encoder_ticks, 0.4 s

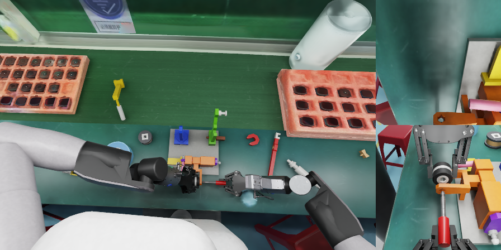R joints -38 60 -4 -106 21 -18 58, 185 -161 66, 1 87 -50, 100 -3 -2, 15. L joints -71 34 109 -125 111 -45 -11, 187 -56 88, -2 -52 -85, 100 1 -3, 34. Camera 142 -32 841, 33 1 -94, 4 -100 0
1617,2732,2007,842,2286,1847,2704,15,1243,2431,3289,630,3306,1539,1926,34

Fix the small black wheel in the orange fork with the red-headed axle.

1617,2732,2007,842,2286,1847,2704,0,1247,2421,3299,643,3317,1542,1931,18
